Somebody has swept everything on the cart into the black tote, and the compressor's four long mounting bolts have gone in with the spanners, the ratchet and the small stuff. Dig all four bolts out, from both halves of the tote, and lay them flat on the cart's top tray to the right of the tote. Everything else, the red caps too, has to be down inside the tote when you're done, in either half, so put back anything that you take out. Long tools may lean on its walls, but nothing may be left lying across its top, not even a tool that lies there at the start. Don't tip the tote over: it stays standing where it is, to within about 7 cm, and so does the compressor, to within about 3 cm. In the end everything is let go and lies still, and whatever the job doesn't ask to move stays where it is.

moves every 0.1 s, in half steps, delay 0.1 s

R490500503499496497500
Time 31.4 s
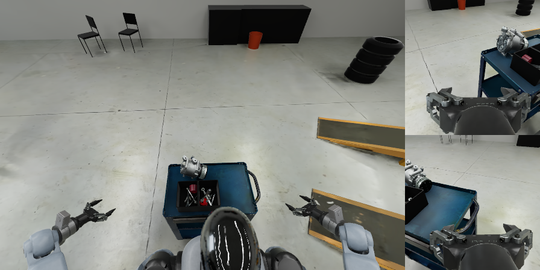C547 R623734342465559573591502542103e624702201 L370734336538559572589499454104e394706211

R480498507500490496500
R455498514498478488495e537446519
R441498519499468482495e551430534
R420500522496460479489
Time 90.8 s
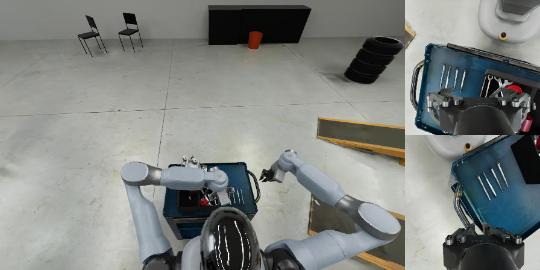C547 R592751377480597514414476544017e648660287 L529746348517597514406520473103e427657337

hold
hold
hold
hold
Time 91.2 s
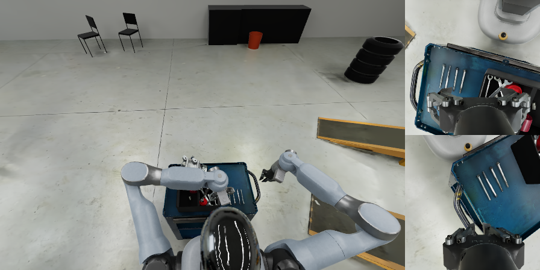C547 R592751377480597514414476544017e648660287 L529746348517598514406520473103e427657337

hold
hold
hold
hold
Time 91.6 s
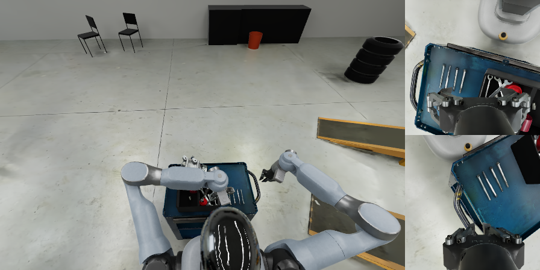C547 R592751377480597514414476544017e648660287 L529746348517597514406520473103e427656337

hold
hold
hold
hold
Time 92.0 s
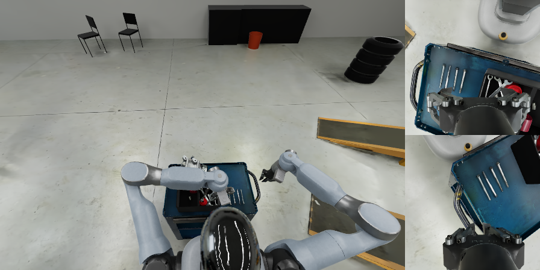C547 R592751377480597514414476544017e648660287 L529746348517597514406520473103e427656337

done
